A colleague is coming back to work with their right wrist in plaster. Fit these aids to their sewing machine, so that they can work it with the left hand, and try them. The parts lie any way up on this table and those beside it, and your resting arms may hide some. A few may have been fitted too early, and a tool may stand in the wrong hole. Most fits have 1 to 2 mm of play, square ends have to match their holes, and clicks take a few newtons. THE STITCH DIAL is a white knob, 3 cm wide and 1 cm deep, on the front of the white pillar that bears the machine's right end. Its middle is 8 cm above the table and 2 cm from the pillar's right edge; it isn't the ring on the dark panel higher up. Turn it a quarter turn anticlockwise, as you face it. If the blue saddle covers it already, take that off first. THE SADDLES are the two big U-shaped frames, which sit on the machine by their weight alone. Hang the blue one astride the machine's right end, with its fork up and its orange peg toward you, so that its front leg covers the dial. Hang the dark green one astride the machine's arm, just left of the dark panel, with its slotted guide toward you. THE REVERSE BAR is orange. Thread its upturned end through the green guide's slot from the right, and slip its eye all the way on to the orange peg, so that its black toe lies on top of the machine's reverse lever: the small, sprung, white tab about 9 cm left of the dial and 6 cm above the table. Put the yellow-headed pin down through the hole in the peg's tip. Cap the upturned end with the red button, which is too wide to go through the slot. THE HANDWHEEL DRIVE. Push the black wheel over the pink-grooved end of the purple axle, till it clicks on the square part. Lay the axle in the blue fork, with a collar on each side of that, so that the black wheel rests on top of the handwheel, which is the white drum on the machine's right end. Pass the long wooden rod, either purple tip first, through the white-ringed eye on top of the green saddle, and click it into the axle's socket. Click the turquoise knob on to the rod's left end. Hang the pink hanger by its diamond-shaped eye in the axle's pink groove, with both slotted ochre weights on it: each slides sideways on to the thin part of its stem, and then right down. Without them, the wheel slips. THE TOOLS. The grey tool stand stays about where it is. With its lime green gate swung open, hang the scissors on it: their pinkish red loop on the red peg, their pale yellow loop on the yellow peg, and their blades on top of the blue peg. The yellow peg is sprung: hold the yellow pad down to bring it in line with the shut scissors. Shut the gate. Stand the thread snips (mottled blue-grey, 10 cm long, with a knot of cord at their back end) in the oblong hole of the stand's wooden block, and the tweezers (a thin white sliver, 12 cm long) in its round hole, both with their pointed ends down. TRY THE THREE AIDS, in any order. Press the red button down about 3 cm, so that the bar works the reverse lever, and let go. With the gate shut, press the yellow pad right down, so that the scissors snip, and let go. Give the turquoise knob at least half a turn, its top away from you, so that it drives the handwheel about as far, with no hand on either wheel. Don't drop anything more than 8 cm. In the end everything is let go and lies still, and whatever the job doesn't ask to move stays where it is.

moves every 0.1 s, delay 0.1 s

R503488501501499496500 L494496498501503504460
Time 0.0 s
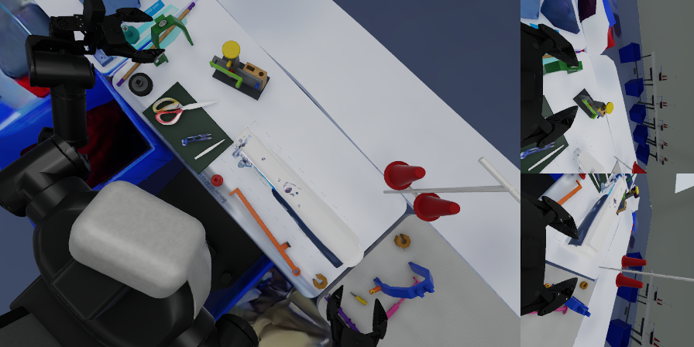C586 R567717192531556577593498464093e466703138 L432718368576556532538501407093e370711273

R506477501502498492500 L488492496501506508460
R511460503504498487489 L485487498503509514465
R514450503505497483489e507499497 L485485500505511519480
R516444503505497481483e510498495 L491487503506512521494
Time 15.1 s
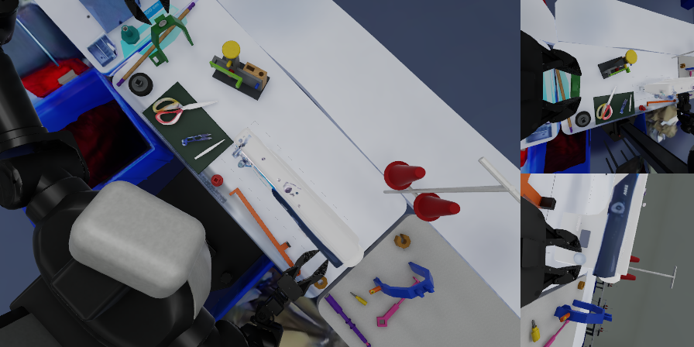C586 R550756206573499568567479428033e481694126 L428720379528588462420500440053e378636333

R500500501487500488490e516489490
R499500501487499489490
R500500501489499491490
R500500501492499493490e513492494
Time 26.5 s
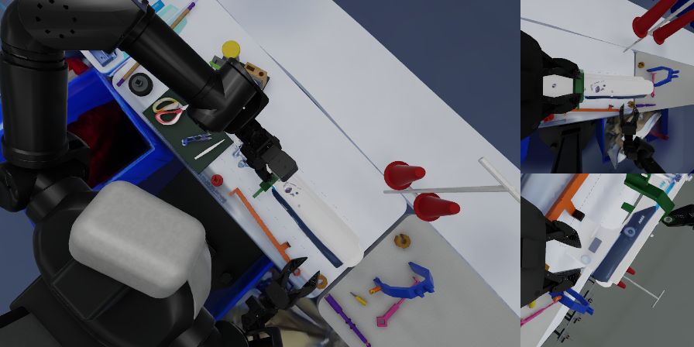C586 R542756199573500568559449437054e490685119 L513719267533588465427500432032e434605317

L499501501
L499501501500500501521
L499501501500500501521
L500501501500500500519
L499501500500500500509
hold
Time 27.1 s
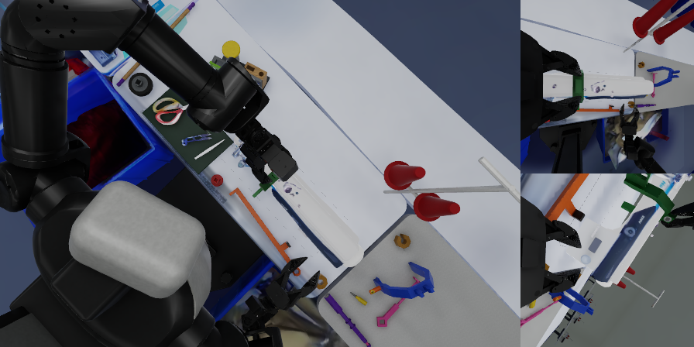C586 R542756199573500568559449437054e490685119 L513719267533588465427500432050e434605317

hold
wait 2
R508499498496494499500 L497494503
R515497496492488498500 L495487506
R527494489486481495500 L494479510
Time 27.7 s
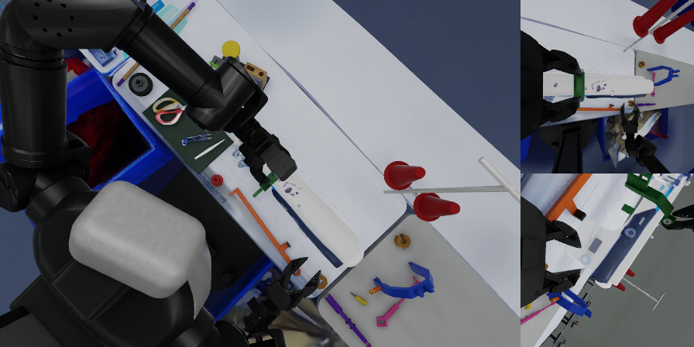C586 R544756199569502573562446443054e494682118 L512718267532588464426499432052e433604318

R533493485482476495500 L493476510
R546489469477475491500 L495478509
R550487457473474487500e575439521 L496482507
R552488446469478486500e585430545 L498490504e492499503
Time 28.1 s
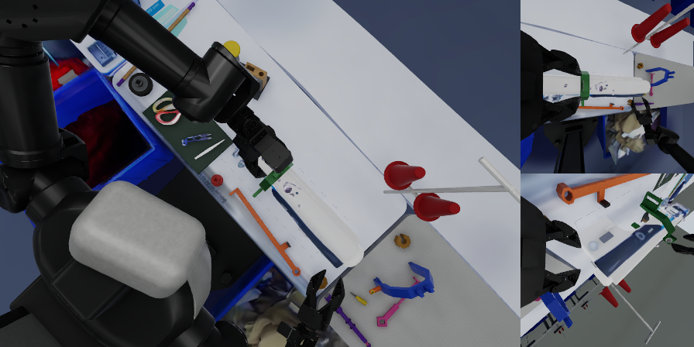C586 R560751190543518589568428482054e518664120 L509710271532588464427499432052e426600318

R550488441467481486500 L500496501e497502503
R541491441463483490500
R539491441461485492500e542454570
R534486449460486494500
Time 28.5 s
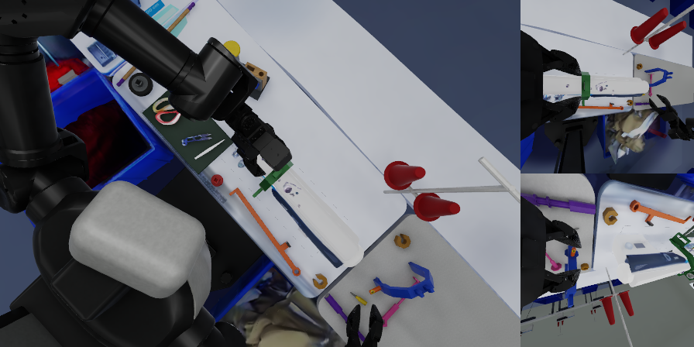C586 R582745168527553581550421535054e546639144 L509708271533588464427500432052e424600319

R531483455459488495500
R527478469460488497500
R522476478460488499500
R518475487461487501500
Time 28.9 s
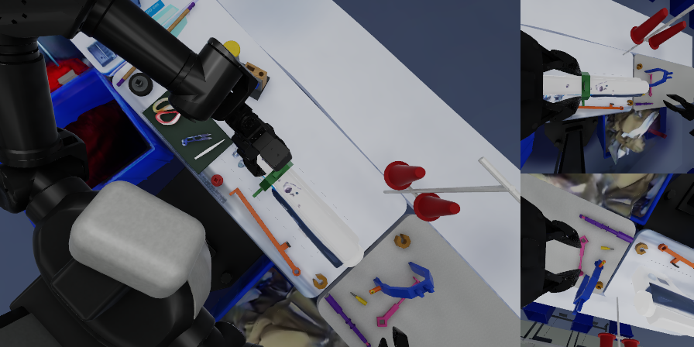C586 R595738152520589542535454581054e552623173 L509708271533588465427500432052e424600319

R515475491461487503500
R513476492461487505500
R512476492462487507500
R513476486463488508500
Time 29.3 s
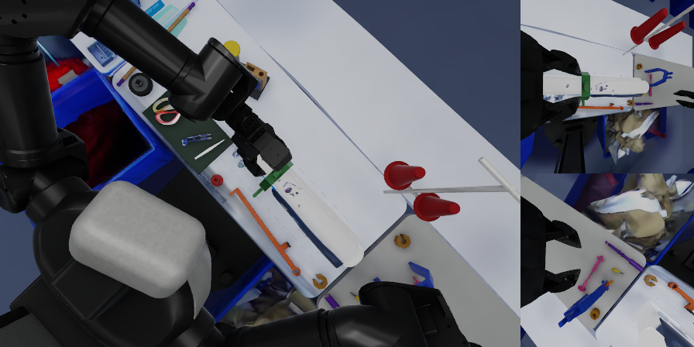C586 R601727148512599490519508598054e548619203 L509708271533588465427500432052e424600319

R514475482463488509500
R512473474463489511500
R511471470463490512500e503530505
R508467464464492512500e507530494
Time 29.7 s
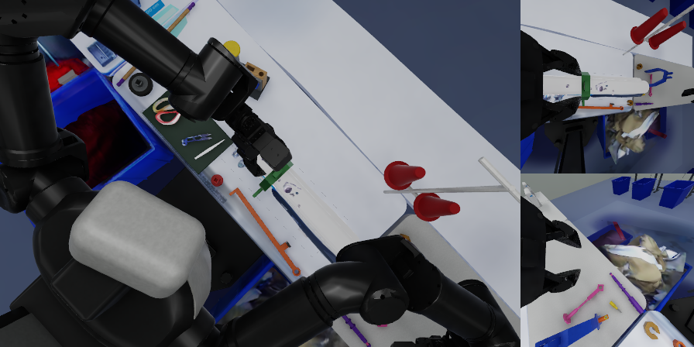C586 R606715139504580440499560580054e545630216 L509708271533588465427500432052e424600319

R505467465466494513500
R499462463466496514500
R495457464466496515500
R492454471466496515500
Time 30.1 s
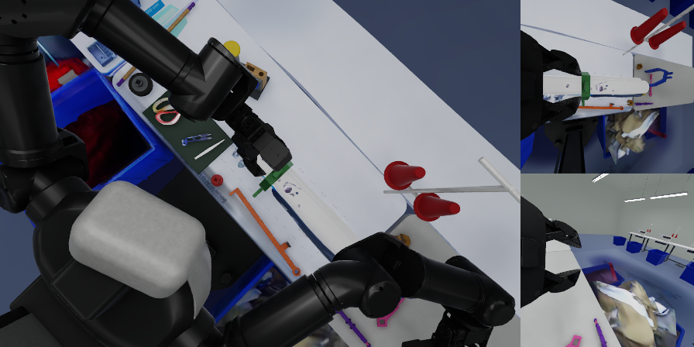C586 R606698124498541409480589540054e548644214 L509708271533588465427500432052e424600319

R489454478467497516500
R491457489467495517500e494530502
R494462497467493517500
R497474504468492516500
